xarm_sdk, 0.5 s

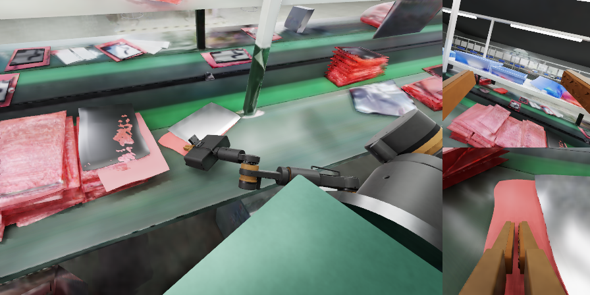R 538 -312 19, 86 22 -45, 25 -97 0, 3. L 225 493 651, 96 -2 28, -11 -95 30, 72. Base. Head -41 50. Camera 89 -41 613, 47 -47 -75, -65 -75 6
right.set_servo_cartesian([538.3, -312.5, 18.9, 179.4, -63.0, 15.2])
right.set_gripper_position(32)
left.set_servo_cartesian([225.5, 493.2, 650.8, 46.3, -65.7, 129.9])
left.set_gripper_position(850)
base.move(0.0, 0.0, 0.0)
head.move(-40.9, 50.1)

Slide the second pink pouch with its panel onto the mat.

right.set_servo_cartesian([510.2, -315.5, 18.9, 179.4, -63.0, 15.2])
right.set_gripper_position(25)
left.set_servo_cartesian([225.5, 493.2, 650.8, 46.4, -65.7, 129.9])
base.move(0.0, 0.0, 0.1)
head.move(-40.9, 49.9)
